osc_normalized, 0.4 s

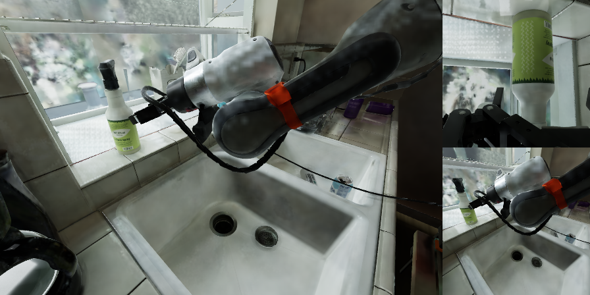R 799 316 217, 80 41 -43, -45 89 1, 88. Camera 346 495 396, 59 -61 -53, -72 -70 1

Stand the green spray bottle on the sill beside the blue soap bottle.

done
